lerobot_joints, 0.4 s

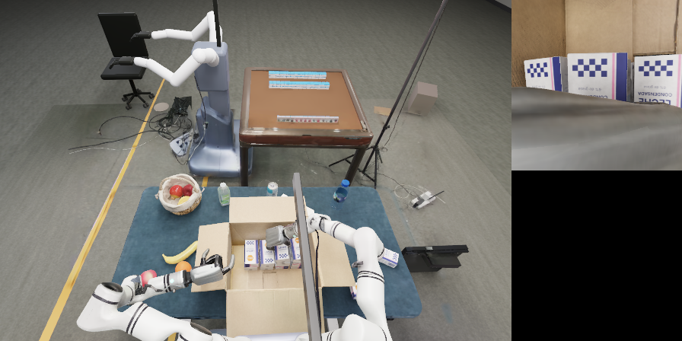R joints 77 -78 24 -61 -27 -34 -87, 430 -73 122, -23 -38 -90, 1 92 -40, 60, tips -26 90 124, -43 139 142, -39 72 81, -50 83 67, -67 79 58. L joints -29 -54 -7 -88 142 89 64, 320 186 310, 81 -27 -53, -30 -95 3, 87, tips 27 74 134, 48 149 144, 39 75 76, 52 82 65, 66 79 53. Camera -119 77 1277, 66 -3 -75, -3 -100 1
{"right_j1.pos": 76.6, "right_j2.pos": -78.2, "right_j3.pos": 23.6, "right_j4.pos": -60.7, "right_j5.pos": -26.7, "right_j6.pos": -34.1, "right_j7.pos": -86.8, "right_grip.pos": 57, "right_thumb_x.pos": -26.3, "right_thumb_y.pos": 90.2, "right_thumb_z.pos": 123.5, "right_index_x.pos": -42.6, "right_index_y.pos": 139.0, "right_index_z.pos": 141.7, "right_middle_x.pos": -39.5, "right_middle_y.pos": 72.3, "right_middle_z.pos": 81.3, "right_ring_x.pos": -50.4, "right_ring_y.pos": 82.6, "right_ring_z.pos": 66.7, "right_little_x.pos": -66.5, "right_little_y.pos": 78.6, "right_little_z.pos": 58.2, "left_j1.pos": -28.6, "left_j2.pos": -53.9, "left_j3.pos": -6.5, "left_j4.pos": -87.7, "left_j5.pos": 142.4, "left_j6.pos": 88.8, "left_j7.pos": 63.9, "left_grip.pos": 83, "left_thumb_x.pos": 26.6, "left_thumb_y.pos": 73.9, "left_thumb_z.pos": 133.7, "left_index_x.pos": 47.6, "left_index_y.pos": 148.7, "left_index_z.pos": 144.4, "left_middle_x.pos": 38.7, "left_middle_y.pos": 74.5, "left_middle_z.pos": 75.7, "left_ring_x.pos": 52.5, "left_ring_y.pos": 82.2, "left_ring_z.pos": 64.7, "left_little_x.pos": 65.9, "left_little_y.pos": 79.2, "left_little_z.pos": 53.0}

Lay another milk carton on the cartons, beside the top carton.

{"right_j1.pos": 76.5, "right_j2.pos": -78.3, "right_j3.pos": 23.8, "right_j4.pos": -60.8, "right_j5.pos": -26.8, "right_j6.pos": -34.1, "right_j7.pos": -86.8, "right_grip.pos": 19, "right_thumb_x.pos": -26.3, "right_thumb_y.pos": 89.9, "right_thumb_z.pos": 123.8, "right_index_x.pos": -42.6, "right_index_y.pos": 138.8, "right_index_z.pos": 141.7, "right_middle_x.pos": -39.5, "right_middle_y.pos": 72.3, "right_middle_z.pos": 81.3, "right_ring_x.pos": -50.4, "right_ring_y.pos": 82.6, "right_ring_z.pos": 66.7, "right_little_x.pos": -66.5, "right_little_y.pos": 78.6, "right_little_z.pos": 58.2, "left_j1.pos": -28.5, "left_j2.pos": -53.9, "left_j3.pos": -6.4, "left_j4.pos": -87.1, "left_j5.pos": 142.5, "left_j6.pos": 89.3, "left_j7.pos": 63.7, "left_grip.pos": 90, "left_thumb_x.pos": 26.5, "left_thumb_y.pos": 74.7, "left_thumb_z.pos": 133.4, "left_index_x.pos": 47.6, "left_index_y.pos": 148.6, "left_index_z.pos": 144.5, "left_middle_x.pos": 38.7, "left_middle_y.pos": 74.5, "left_middle_z.pos": 75.7, "left_ring_x.pos": 52.5, "left_ring_y.pos": 82.2, "left_ring_z.pos": 64.7, "left_little_x.pos": 65.9, "left_little_y.pos": 79.2, "left_little_z.pos": 53.0}
